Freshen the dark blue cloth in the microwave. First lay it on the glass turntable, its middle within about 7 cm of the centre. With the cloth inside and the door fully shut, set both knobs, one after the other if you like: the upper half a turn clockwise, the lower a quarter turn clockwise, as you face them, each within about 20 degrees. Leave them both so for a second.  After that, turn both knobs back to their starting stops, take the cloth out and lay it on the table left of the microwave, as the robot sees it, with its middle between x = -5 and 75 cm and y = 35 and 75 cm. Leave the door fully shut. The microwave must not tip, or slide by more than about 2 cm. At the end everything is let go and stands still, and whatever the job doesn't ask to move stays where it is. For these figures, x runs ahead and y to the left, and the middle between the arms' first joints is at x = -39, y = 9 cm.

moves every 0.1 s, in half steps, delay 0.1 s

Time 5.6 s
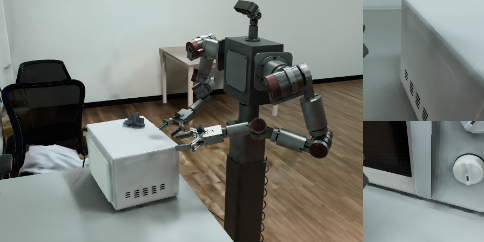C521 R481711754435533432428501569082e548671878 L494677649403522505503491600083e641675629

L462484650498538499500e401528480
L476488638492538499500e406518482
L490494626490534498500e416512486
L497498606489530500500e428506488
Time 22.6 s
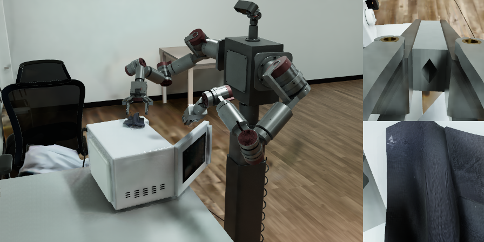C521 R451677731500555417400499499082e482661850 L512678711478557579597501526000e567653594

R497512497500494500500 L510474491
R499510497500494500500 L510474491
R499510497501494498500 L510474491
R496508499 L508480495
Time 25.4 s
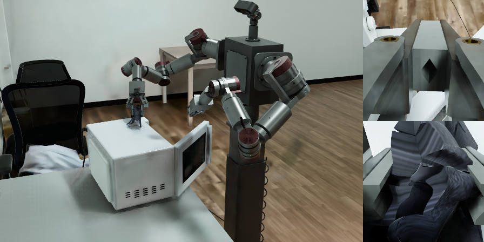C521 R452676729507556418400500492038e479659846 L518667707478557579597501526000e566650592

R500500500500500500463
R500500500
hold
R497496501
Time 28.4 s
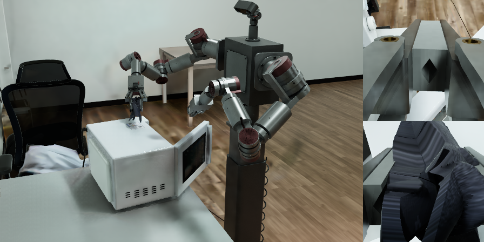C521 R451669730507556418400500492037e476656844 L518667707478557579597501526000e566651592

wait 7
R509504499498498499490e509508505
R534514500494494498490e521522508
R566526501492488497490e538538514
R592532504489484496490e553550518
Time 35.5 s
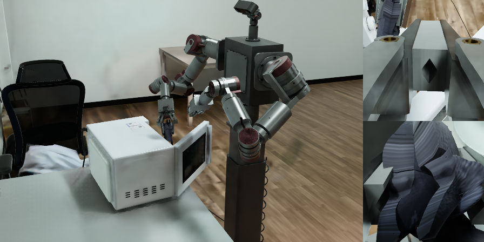C521 R488707735503559420401514506035e515678858 L518667707478557579597501526000e566651592

R471572498516528508490e503502503
R471560498512528509490e502502505
R472546494507526511490e502502505
R477532492501524513490e502502505
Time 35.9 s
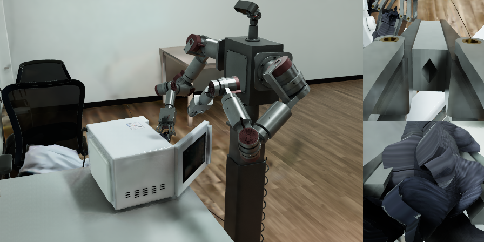C521 R481721735483566427404508529035e515678859 L518667707478557579597501526000e566651592

R483516487496518516490e502500505
R491504484493514514490e500500504
R499494480489512513490e500500504
R508486477487508512490e500500504
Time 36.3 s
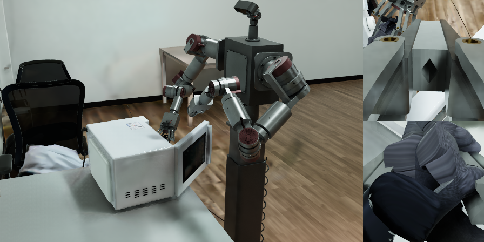C521 R479722731468560427409501541035e516678860 L518667707478557579597501526000e566651592

R515480478487504512490e499500504
R518478479488502510490e499500502
R520480480488500508490e499500502
R521482482490498505490e499500502
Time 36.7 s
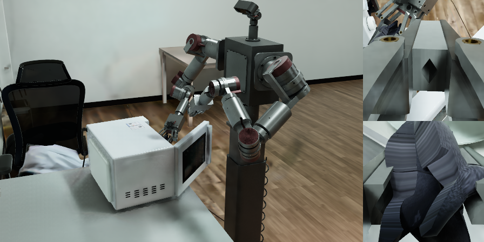C521 R482718727462550422410500544035e516678860 L518667707478557579597501526000e566651592

R516486487492498504490e499500502
R510490491495498502490e499500502
R503496497e499500502
hold
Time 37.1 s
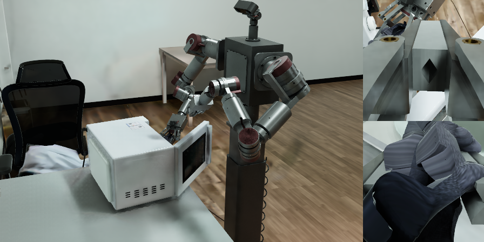C521 R484716725462547420410500543035e516678861 L518667707478557579597501526000e566651592

hold
hold
hold
hold
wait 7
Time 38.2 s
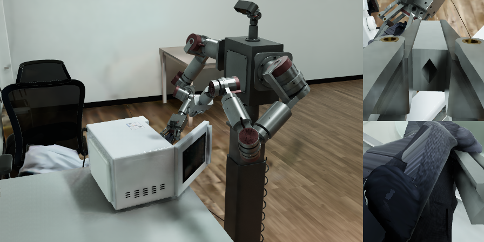C521 R485716725462546420409500542035e516678861 L518667707478557579597501526000e566651592

hold
hold
hold
hold
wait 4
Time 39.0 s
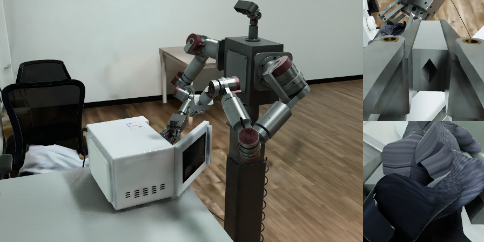C521 R485716725462546420409500542035e516678861 L518667707478557579597501526000e566651592

hold
hold
hold
hold
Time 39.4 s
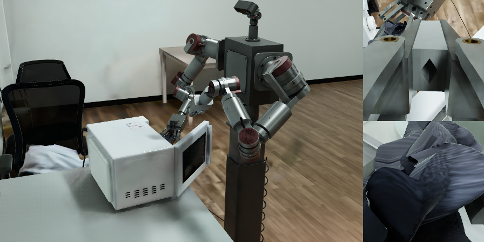C521 R485716725462546420409500542035e516679860 L518667707478557579597501526000e566651592

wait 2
R493502491498502499490
R485504482497506501490
R483504477497506503490
R485504477497506501490
R490504486
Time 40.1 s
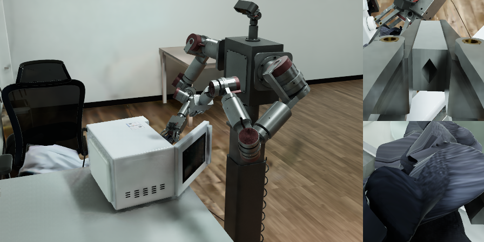C521 R482716721459545420411499545035e518680857 L518667707478557579597501526000e566651592

R491502484497504501490
R484504481497506501490
R484504479497506501490
R485504477496506500490
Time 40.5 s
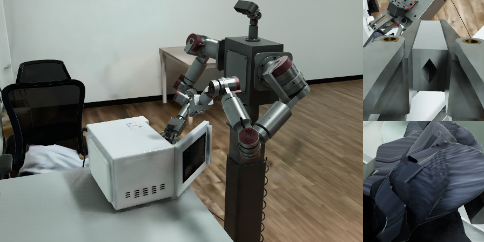C521 R479718717455543421413499549035e520682852 L518667707478557579597501526000e566651592

R483504477495506502490
R483504477497506503490
R485504477
R486502480497504501490
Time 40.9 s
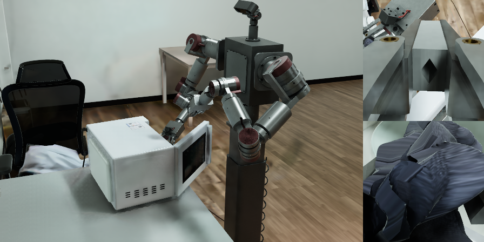C521 R475719713452540422415499553035e523683846 L518667707478557579597501526000e566651592

R484502479497506501490
R485504477497506501490
R483504477497506501490
R483502477497506501490
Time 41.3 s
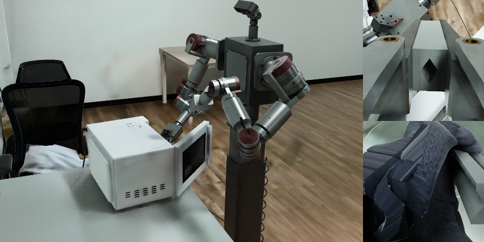C521 R471720709448539424417499556035e525684842 L518667707478557579597501526000e566651592

R483502477496504500490
R483504477496504500490
R483504477497506503490
R486502480497506501490
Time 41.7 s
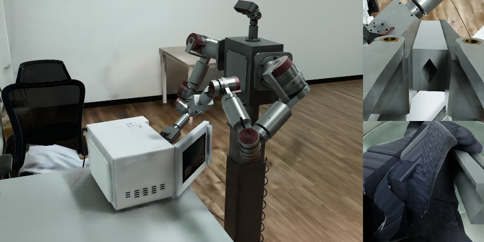C521 R467721704444536425420500560035e527685835 L518667707478557579597501526000e566651592

R488500481
R485502477
R481502476499502502490
R481500476
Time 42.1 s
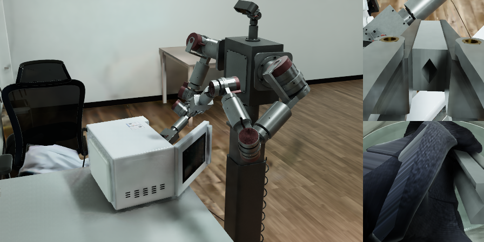C521 R463722700443535426421500561035e527684829 L518667707478557579597501526000e566651592

R483500477500502500490
R480500478
R481500476499502502490
R485498482
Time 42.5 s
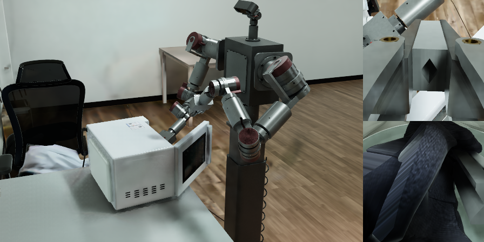C521 R459722696441535427422500563035e526683824 L518667707478557579597501526000e566651592

R488504481500502500490
R486510480
R485510477501502498490
R484512479
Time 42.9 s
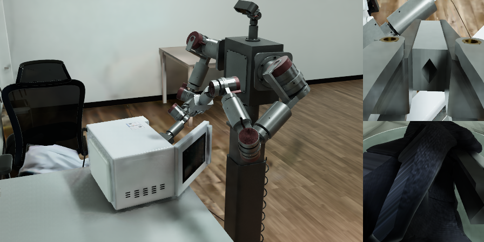C521 R456724692440536428423500564035e525682818 L518667707478557579597501526000e566651592

R484510479501500498490
R485508482503500499490
R492516488503502497490
R498524495504500495490
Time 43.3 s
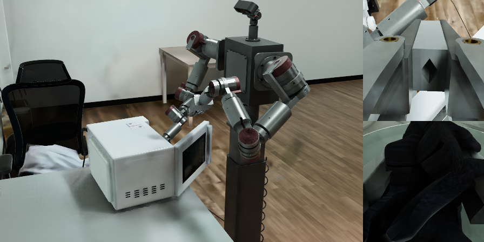C521 R453727689440538429423500564035e523681813 L518667707478557579597501526000e566651592

R501528498506500496490
R498522499
R500512500501500498540
R500504500501500498540e491500501
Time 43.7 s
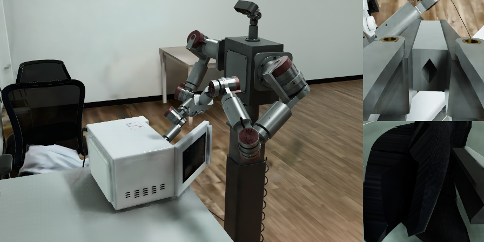C521 R453730688441540429423500564040e522680811 L518667707478557579597501526000e566651592

R499504502501500498536
R498500499500500500517
hold
hold
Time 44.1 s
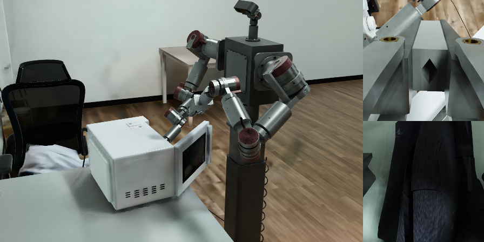C521 R454731688442541430423501564075e522680811 L518667707478557579597501526000e566651592

hold
hold
R506484507499500504500
R510468514496500505500
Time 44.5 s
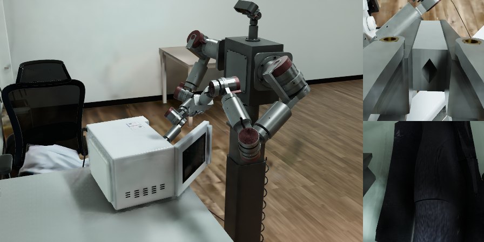C521 R454730688442540429423500564075e523681813 L518667707478557579597501526000e566651592

R523456530492500505500
R533448544488502508500
R530470541493502506500
R522496527e517508530
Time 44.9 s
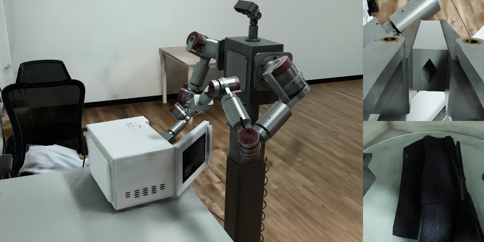C521 R460720694439532427423501564075e528683821 L518667707478557579597501526000e566651592

R514498520
R511496517499500502500
R510496514
R510498514497502501500
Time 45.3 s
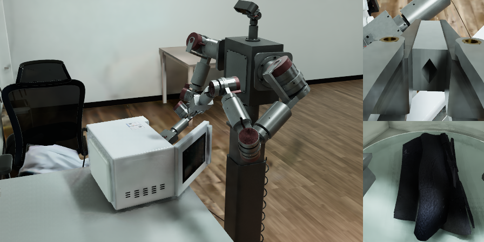C521 R462719698439532428424500565075e531684825 L518667707478557579597501526000e566651592

R508498512
R511500510
R509496510
R507498509499500502500
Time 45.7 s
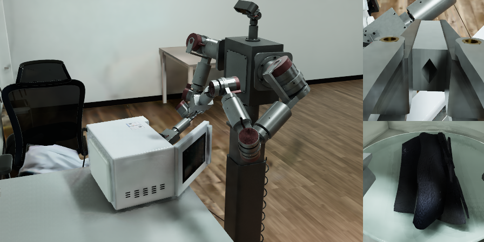C521 R464718700438530428424501565075e534684827 L518667707478557579597501526000e566651592

R504498506
R506500507
R504498506
R504498506
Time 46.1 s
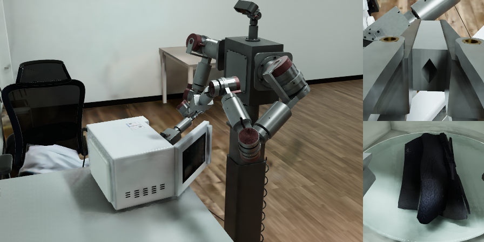C521 R465718701438530427424501565075e536685828 L518667707478557579597501526000e566651592

R504498506
R504500506499500502500
R502500505
R503500503
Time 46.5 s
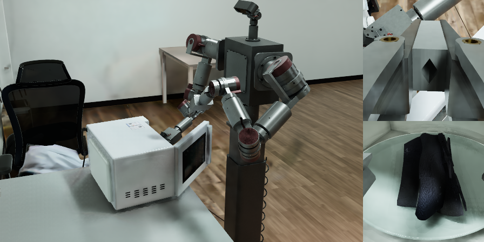C521 R466718703438529427424500565075e537685830 L518667707478557579597501526000e566651592

R503500503
R502500505
R502500505
R503500503498502499500
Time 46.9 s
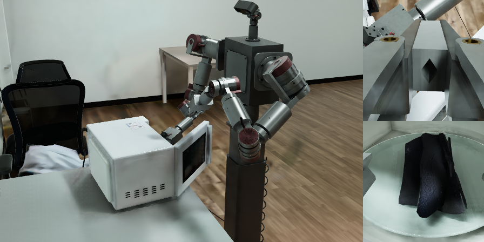C521 R466717703438529427424500565075e537685830 L518667707478557579597501526000e566651592

R503498503
R502500505
R503500503
R503500503
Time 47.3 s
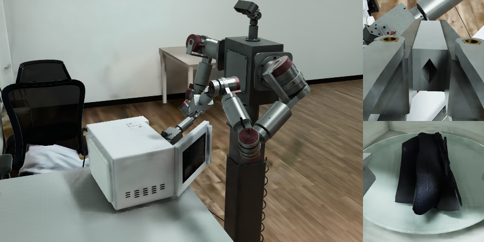C521 R466717704437528428425500566075e539685831 L518667707478557579597501526000e566651592

hold
hold
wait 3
R504504508e504500506
R514516526502502501500e512500519
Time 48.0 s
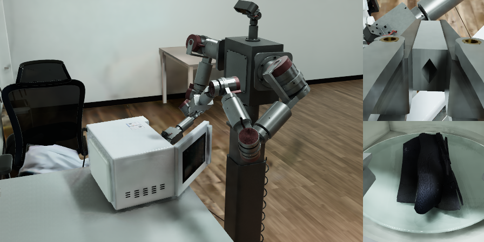C521 R467717705437528428425501566075e539685832 L518667707478557579597501526000e566651592

R524528550506506502500e522500534
R531528567505508504500e531498543
R538518576502510505500e538496553
R544502578500510506500e539492555
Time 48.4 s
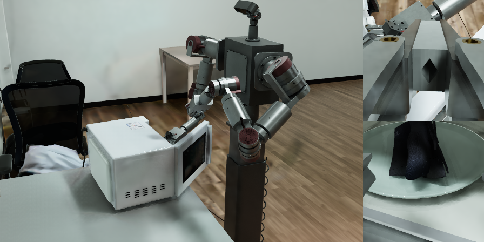C521 R472721715433528431428500570075e544684838 L518667707478557579597501526000e566651592

R544486572495508509500e537490554
R544476561493506508500e534488551
R536472545493504508500e526488539
R522480527494502504500e516492525
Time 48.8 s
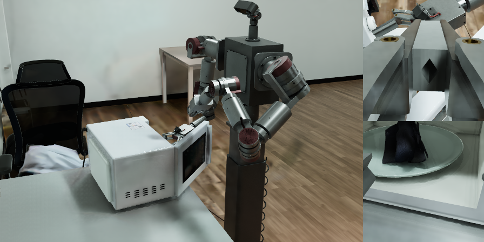C521 R481716730427521435433501574075e551682849 L518667707478557579597501526000e566651592

R509492510e507496509
hold
hold
hold
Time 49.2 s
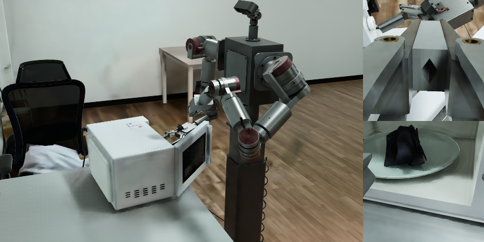C521 R482715731427520434433500574075e553681851 L518667707478557579597501526000e566651592

hold
R494502511503502503500e504498501
R475504538513508516500e508496507
R460506568528512529500e513494511
R453500591537516539500e519490518
R454488600541516545500e523488519
